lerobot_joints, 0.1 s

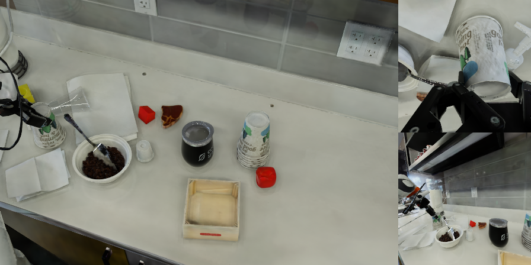R joints -30 -29 79 -157 -5 165 71, 380 271 100, 52 -14 -84, 27 96 0, 64. Camera -89 -502 999, 54 32 -78, 50 -86 0
{"j1.pos": -29.9, "j2.pos": -29.2, "j3.pos": 79.2, "j4.pos": -157.1, "j5.pos": -5.4, "j6.pos": 164.9, "j7.pos": 71.5, "grip.pos": 72}

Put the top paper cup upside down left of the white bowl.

{"j1.pos": -29.5, "j2.pos": -29.2, "j3.pos": 78.9, "j4.pos": -157.2, "j5.pos": -5.4, "j6.pos": 165.0, "j7.pos": 71.4, "grip.pos": 71}
